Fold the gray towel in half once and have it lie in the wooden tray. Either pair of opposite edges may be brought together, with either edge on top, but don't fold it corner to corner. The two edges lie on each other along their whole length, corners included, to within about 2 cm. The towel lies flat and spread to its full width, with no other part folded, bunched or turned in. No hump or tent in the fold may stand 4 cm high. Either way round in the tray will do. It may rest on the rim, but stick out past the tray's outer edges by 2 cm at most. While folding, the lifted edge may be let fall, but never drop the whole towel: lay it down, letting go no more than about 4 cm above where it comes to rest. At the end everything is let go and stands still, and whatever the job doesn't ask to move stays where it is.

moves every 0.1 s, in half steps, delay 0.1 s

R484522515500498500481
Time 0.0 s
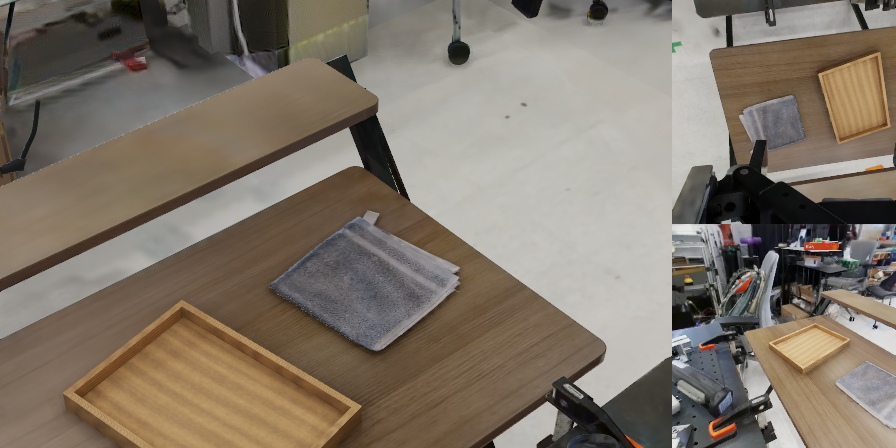C540 R542606435484599506420490441090e603536324

R469542527499496498481
R466546529499496498484
R459560535497492497486
R453566540497488497491
R450570546497486497492
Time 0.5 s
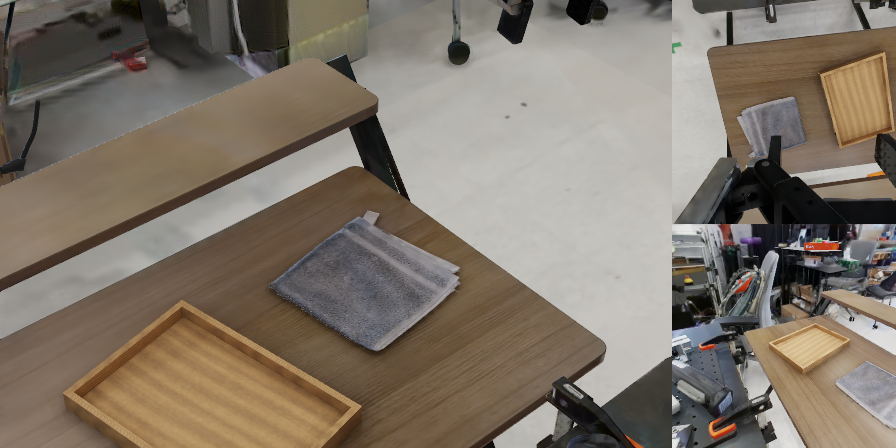C540 R538614439486599504421491440062e600535329

R458552539497488497500
R455552541498490500500
R452554544498492501500
R448564545498492501500
R458552539498494501500
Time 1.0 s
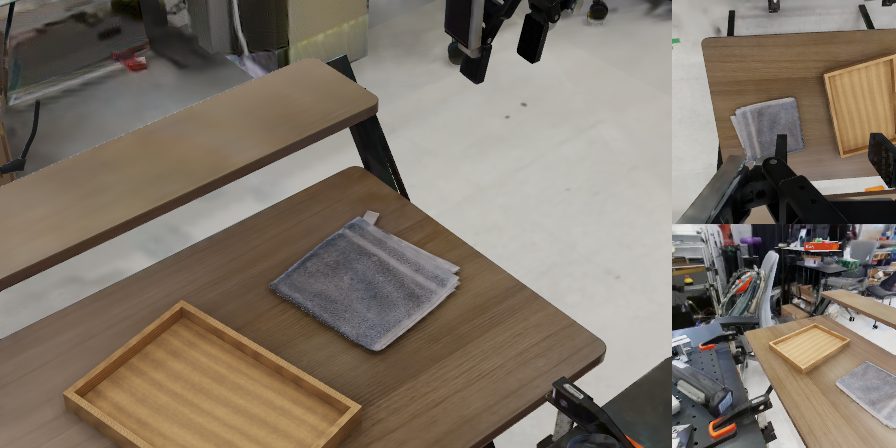C540 R531626445489599502424493436062e592533340

R457556541498494501494
R455560543500494502494
R450566546500494502495
R458554537500494502500
R456558539498494501500
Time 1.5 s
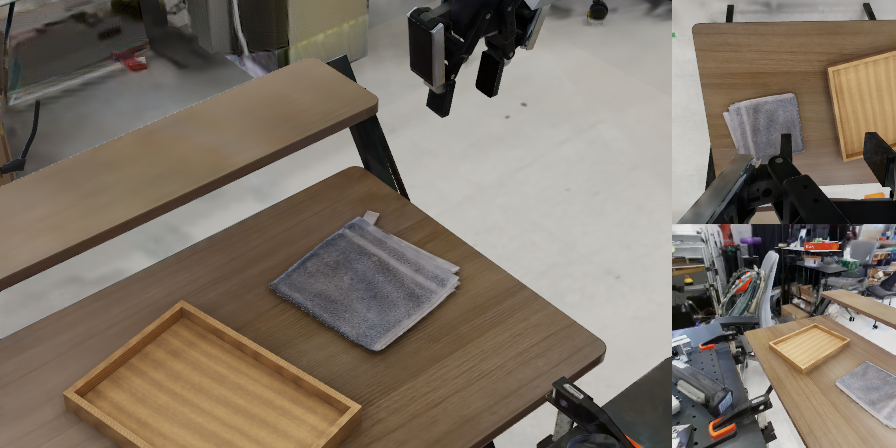C540 R524640451491600501425493434056e583534351

R453562540497494503500
R450570546499494504500
R458556539500494502500
R458562539500494502493
R454566538498494501493
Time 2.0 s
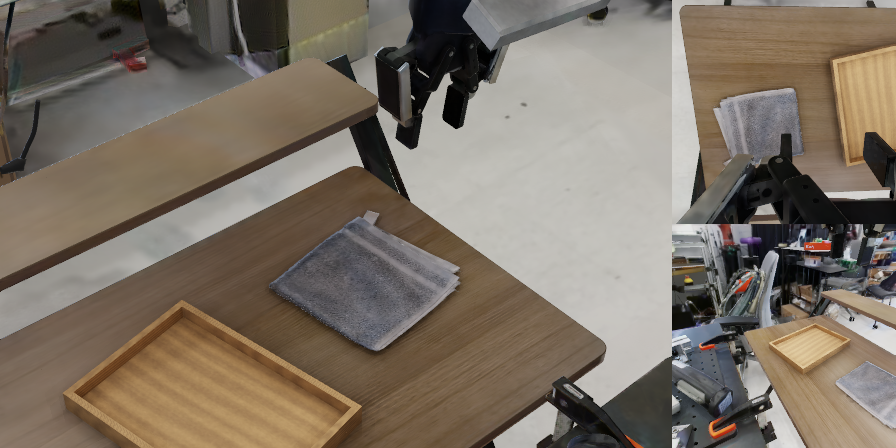C540 R519651456491600500427493432055e576537360

R451572542498494501495
R459560535500494502500
R456564537500494502500
R456568537500494502500
R453576540500494502500
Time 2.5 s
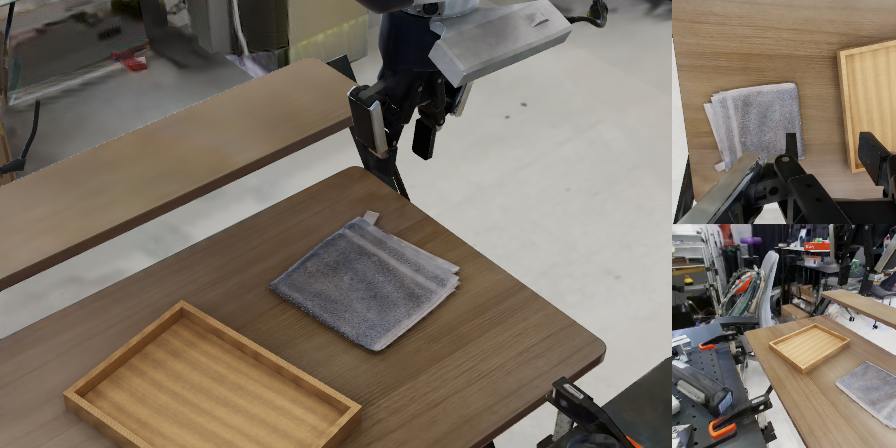C540 R513663461492600498429493430049e568541369

R459562533500494502500
R461568536500494502493
R459572535500494502493
R456580539498494501493
R463566532500494502500
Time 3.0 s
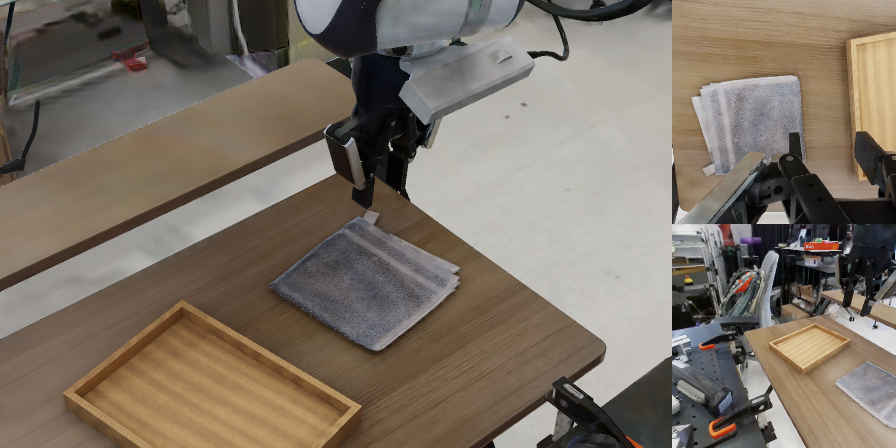C540 R508676465494600497431494428042e560548378

R463570534498494501500
R465576535498492501500
R462582536498492501500
R468568531499494504500
R468574531499494504500
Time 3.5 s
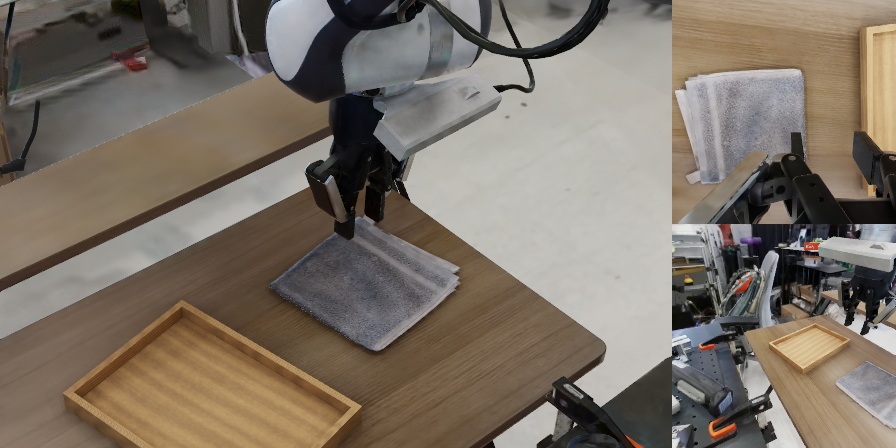C540 R503690469497600496433495426042e553557386

R468578531497494503500
R468582531497492503500
R467590533499494504500
R470590532499496504500
R472582530
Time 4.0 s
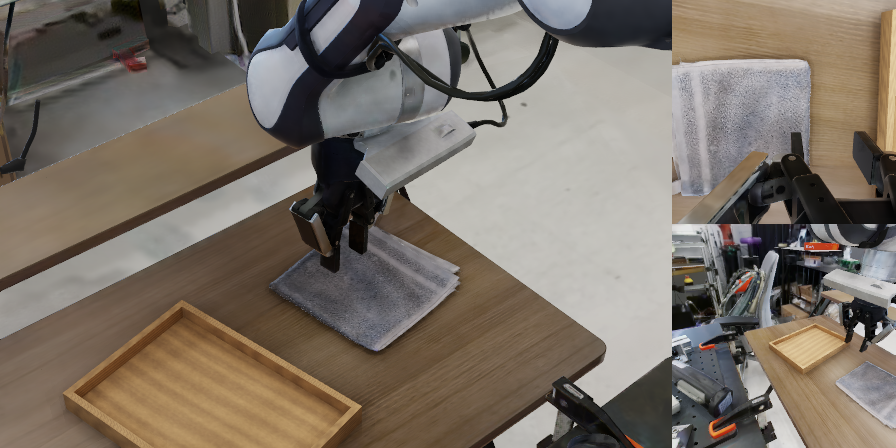C540 R500704472498600495436495424042e548567392

R475560525499498506500
R478548523500500508500
R480538522500500508500
R481534518501500506500
R484530515499500506500
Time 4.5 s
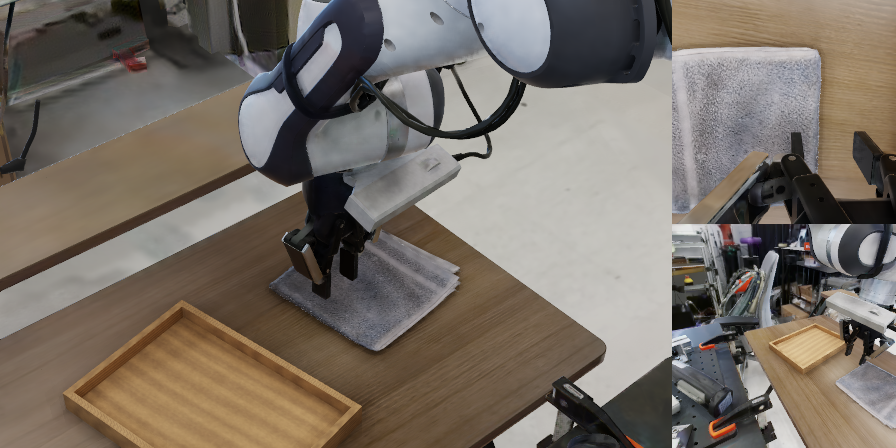C540 R498715475498600495436495424042e544576397

R485526513499500506500
R485524513501500506500
R485522513501500506500
R485522511501500506500
R487520511499500506500
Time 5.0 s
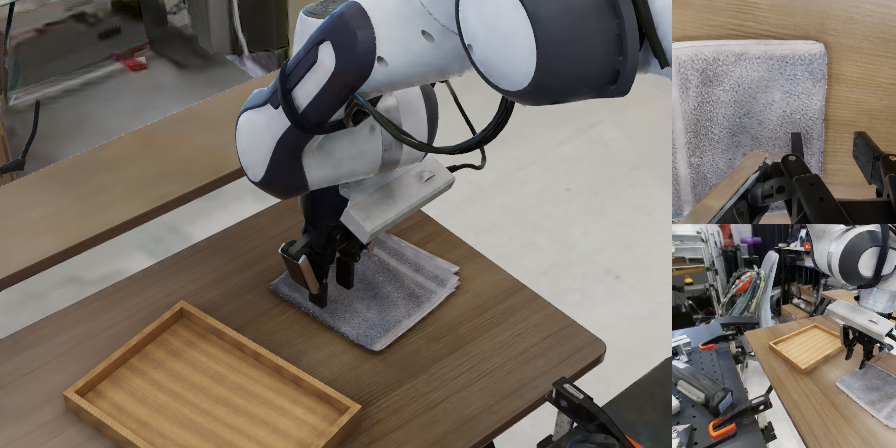C540 R497719476498600495436495423042e543579398

R487514509499500506500
R489510510499500506500
R490504508499500506500
R490502506499500506500
R491502504499500506500
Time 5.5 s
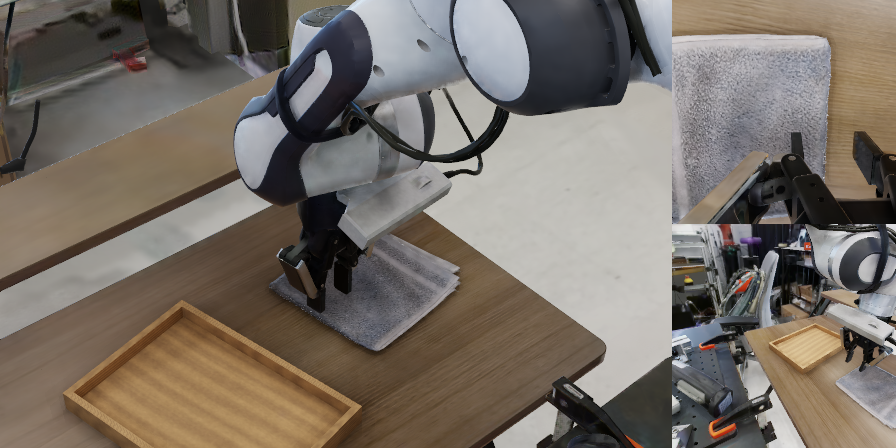C540 R496720476498600495436495423042e543581399

R493502504499500506500
R495502505
R497502503
hold
hold
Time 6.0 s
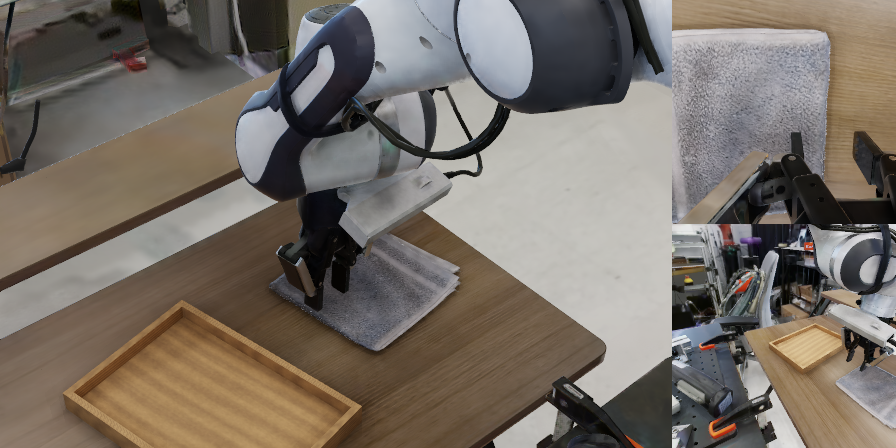C540 R496721477496600494436493423042e543582400

hold
hold
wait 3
R500506500
R498510501
R497514503
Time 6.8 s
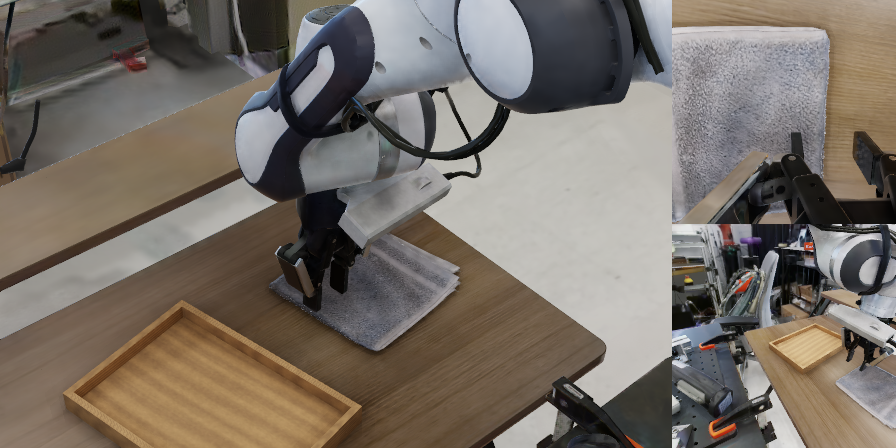C540 R495721477496600494436493423042e543582400

R495518503
R493520504
R493520504
R492520506
R492520506500498500500
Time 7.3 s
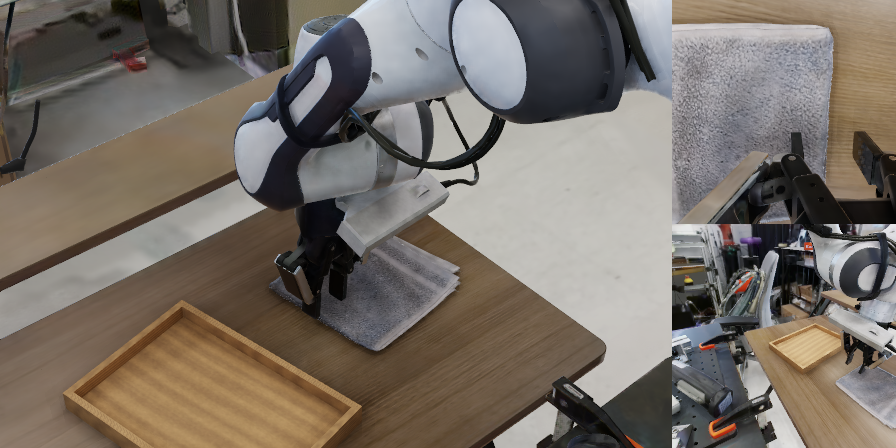C540 R495724477496600494436493423042e543585401

R492518506
R493518504
R495520505
R495514503
R497514503
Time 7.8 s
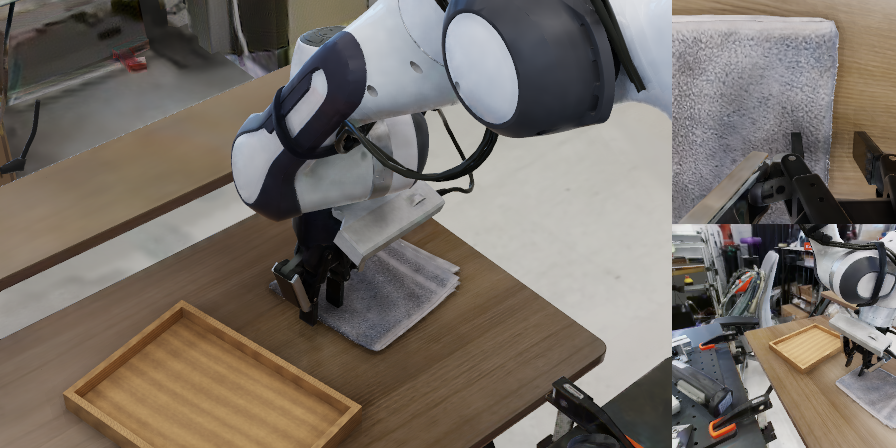C540 R494728477496600494437493423042e542587402

R497516503
R497514503
R500500500
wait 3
R500500500500500500460
R500500500500500500460
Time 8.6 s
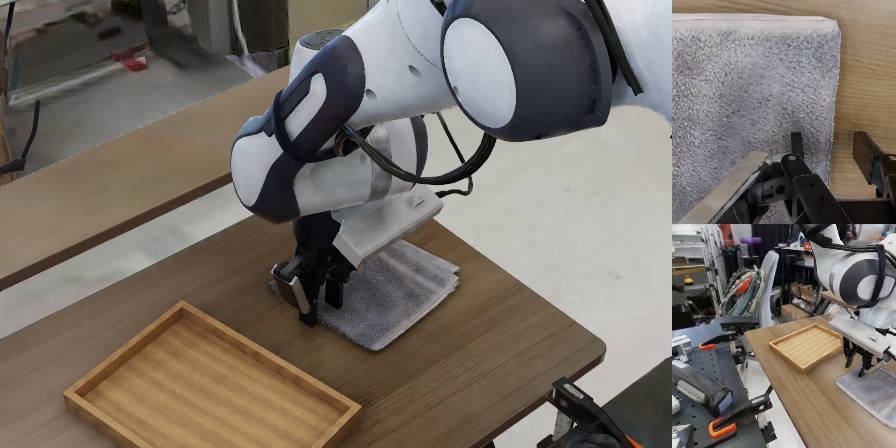C540 R494728478496600495437493423040e542588402

R500500498500500500460
R501502494498500500471
R503504495498500500481
R507504498499500498490
R507504498499500498490
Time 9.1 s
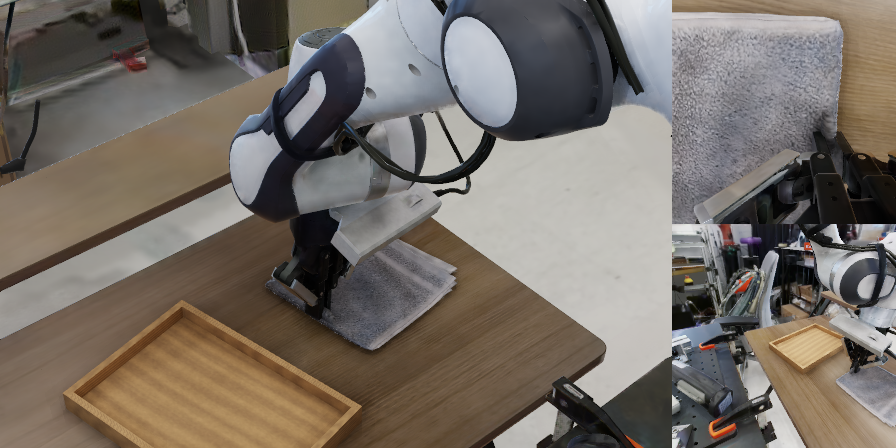C540 R493728478495600495437493423009e542587402

R507504498499500498490
R507504498
R507502498
R507502498
R505502497
R505488497
R505474497
R505446497
R505418497
R502388499
R501368496
R502390492
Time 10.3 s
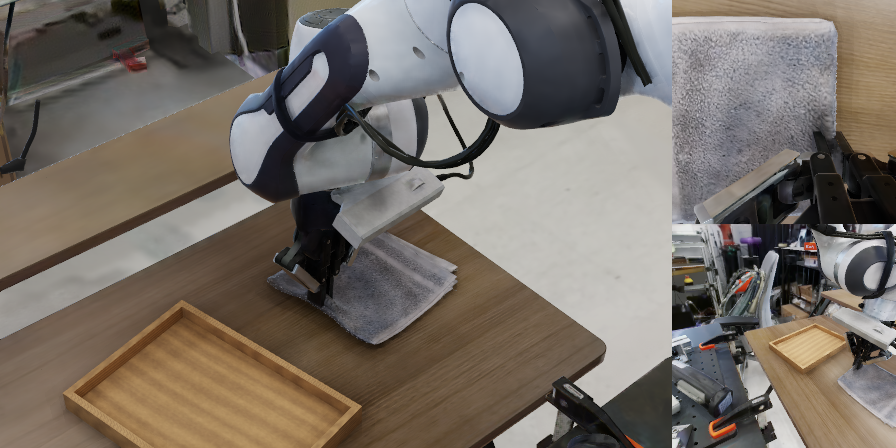C540 R493719479495600493437492423009e543584401

R503422486
R506454485
R506474485
R503480488
R500478492
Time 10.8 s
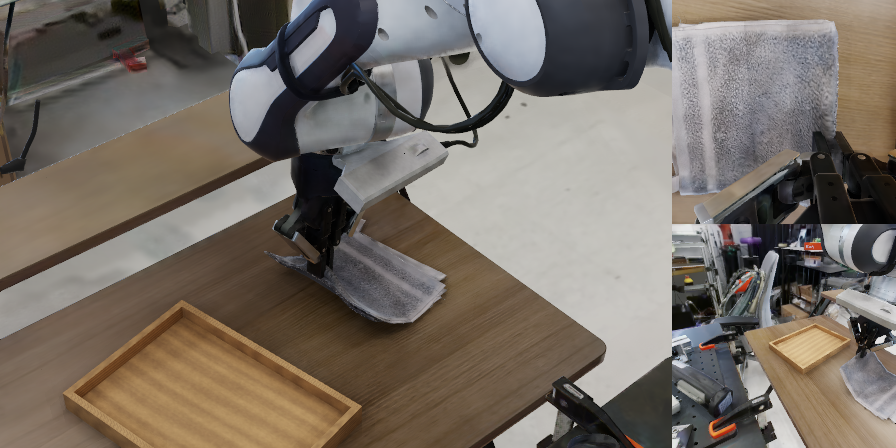C540 R494712478495600493437491423009e545578398

R499476496
R499478498
R500486498
R502494499
hold
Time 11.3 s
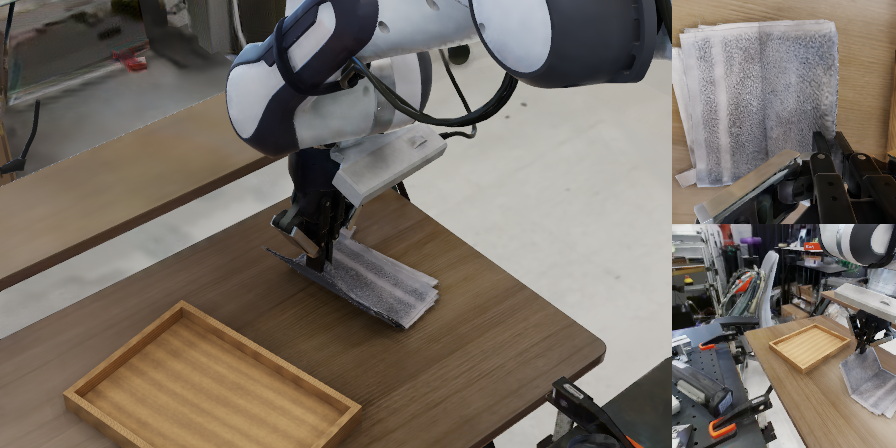C540 R494708477496600494437493422009e545575397

R501506502
R499506504
R497506503
R497504505
R497504505
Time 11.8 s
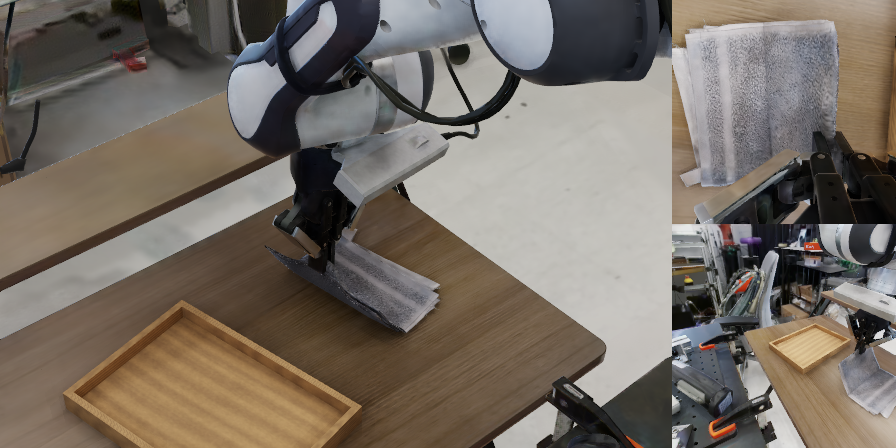C540 R494709477496600494437493423009e545575397

R497504505
R497504505
R497504505
R497504505
R497504505
R497504505
R497504505
R497502503
R497502503
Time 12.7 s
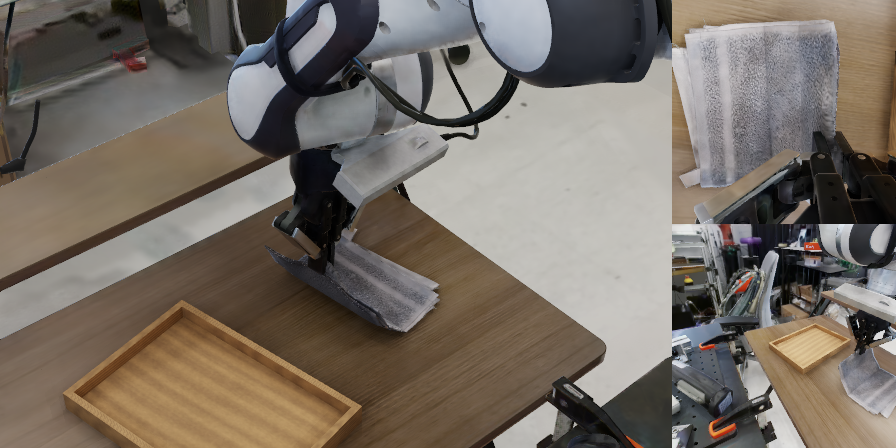C540 R494709477497600494437493423009e545575397

hold
hold
hold
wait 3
R494470490501498502491
R490442481
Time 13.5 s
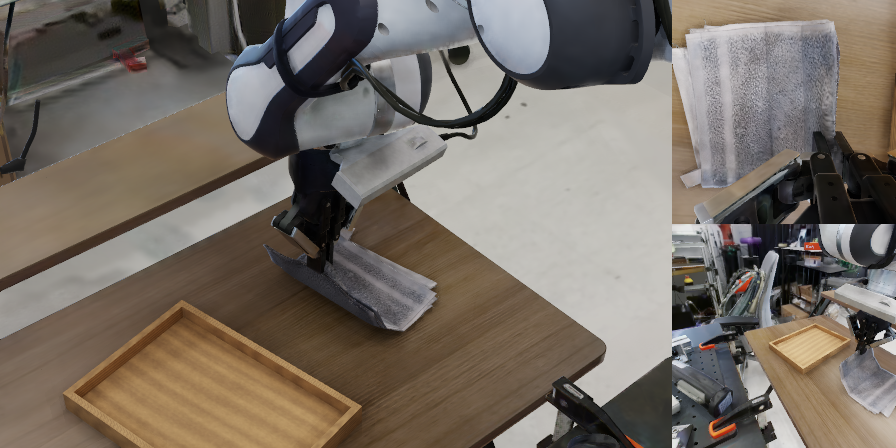C540 R494709478496600494437493423009e545575396

R476414461500494502491
R467392439500492502491
R463396413498494500491
R465410397496494499491
R470426394494494499491
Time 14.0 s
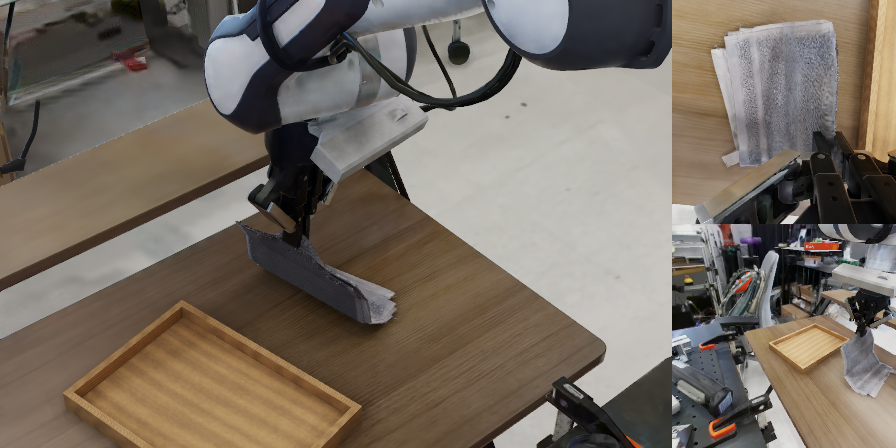C540 R485696473494600498440495420009e545568391

R472448393495496497491
R472464393495498497491
R468472394495498497491
R464480395495498497491
R461482398
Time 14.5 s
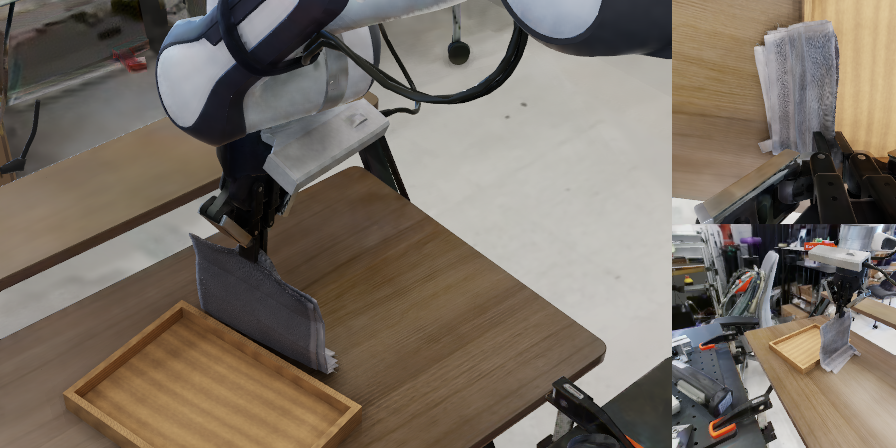C540 R474690456495600496442494419009e543561383

R462484400
R461494404
R461504406
R464510411
R464524417
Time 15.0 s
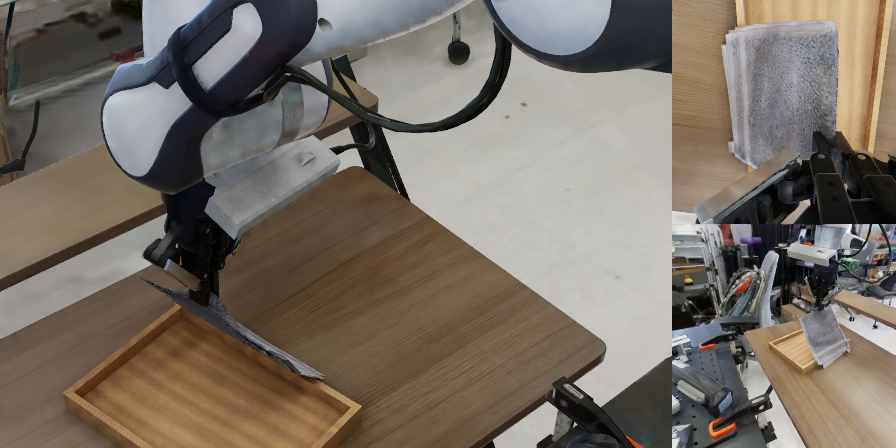C540 R465691442496600495442493419009e540560378

R467534422
R474536438
R486550457495500505491
R494560474488500507491
R517556506485502511491
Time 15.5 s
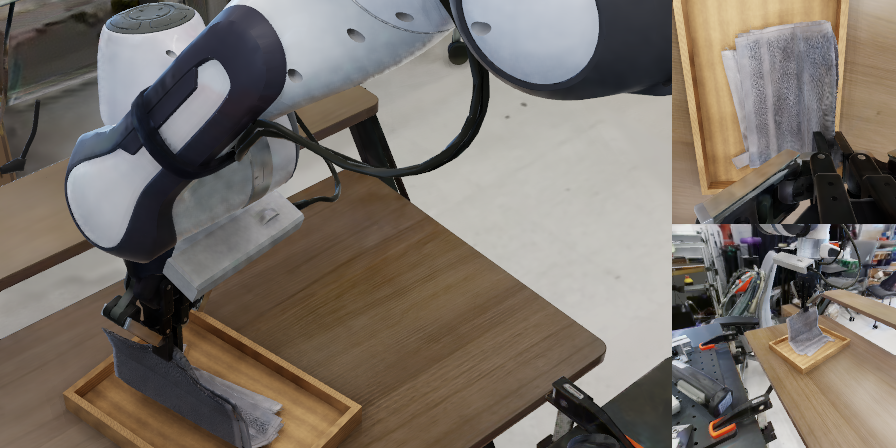C540 R459699431495600494442493419009e537562377

R533548533482502514491
R544538558482500514491
R548532567482498516491
R532522547485498513491
R521530532485496513491
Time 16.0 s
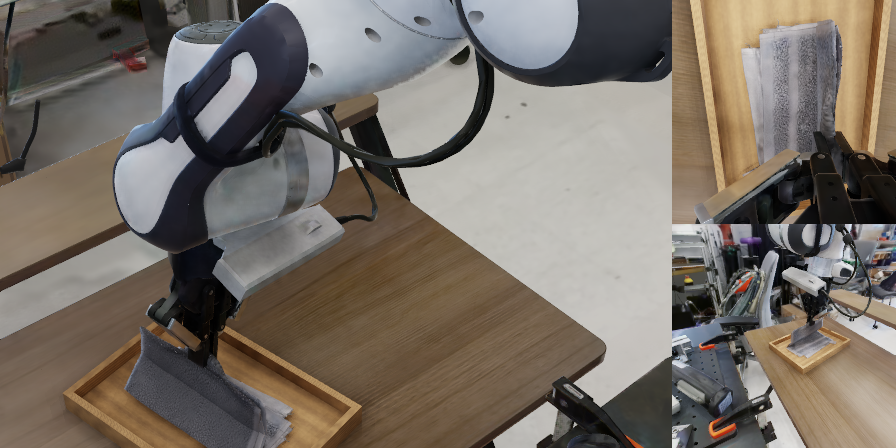C540 R468707442489599488441484421009e539567386

R512532519485496511491
R507532514485496511491
R504526509486496509491
R502522507486496509491
R500518502488496507491
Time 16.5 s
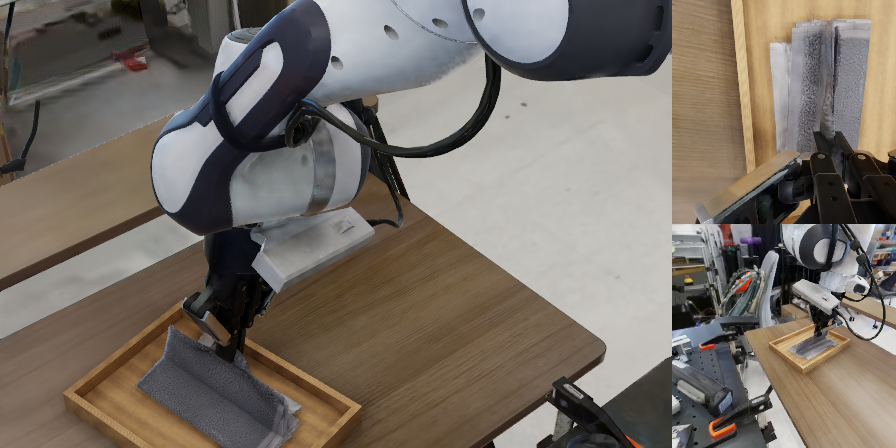C540 R472714447486598484442479421009e542573392

R499516498488496507491
R497514495488498507491
R498514493488498507491
R498514493488498507491
R498514493488496507491
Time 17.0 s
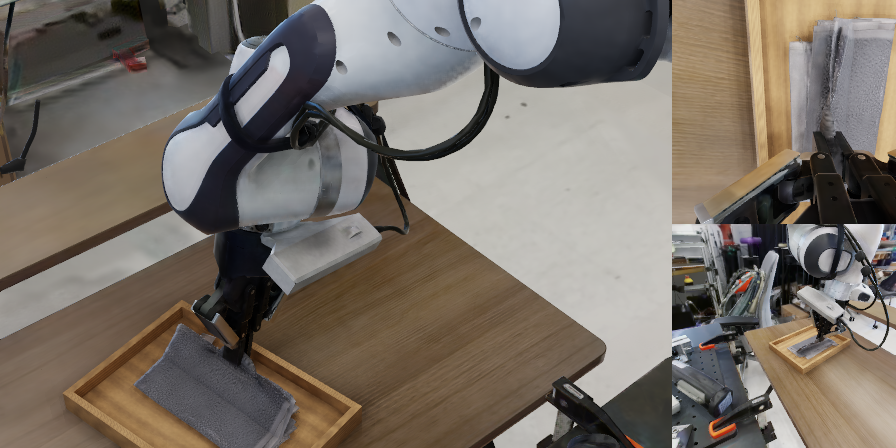C540 R473717449485597482442477422009e542576395

R498510493488496507491
R494504490488496507491
R493498488490496506491
R493496486490498506491
R493494486490498506491
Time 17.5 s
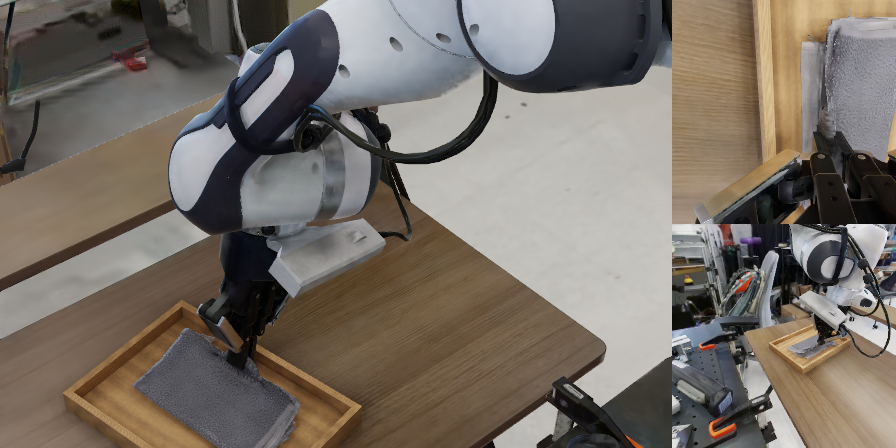C540 R473719450484597481443475422009e542578397

R493494486490498506491
R497494489493498504491
R499496494
R501498496
hold
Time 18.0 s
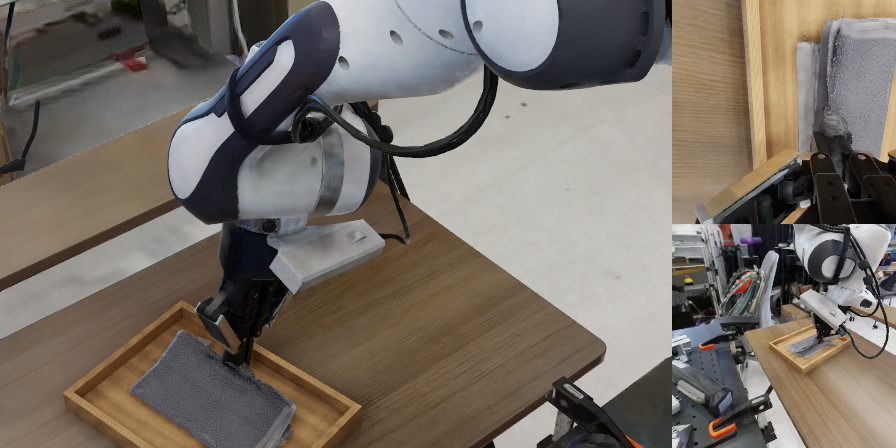C540 R472718448482596477444471423009e543578397

hold
hold
hold
R500500500500500500519
R500500500500500500519
R500500500500500500519
